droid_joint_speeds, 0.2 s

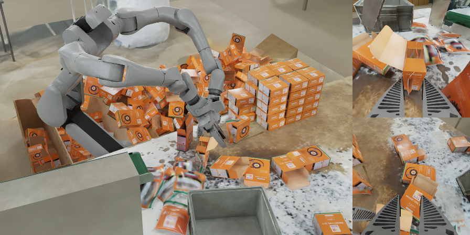R joints 62 -39 -126 -110 139 -17 -42, 604 -49 172, 51 18 -84, 32 -95 -1, 51. L joints -43 49 135 -89 -68 -6 -35, 500 36 58, 6 -74 -67, -99 -14 7, 48. Camera 908 -1462 1270, -28 78 -56, 94 34 0

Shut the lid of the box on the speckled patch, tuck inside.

[-0.07, 0.27, 0.04, 0.47, 0.23, -0.31, 0.09, 0.57, 0.00, 0.00, 0.00, 0.00, 0.00, 0.00, 0.00, 0.61]
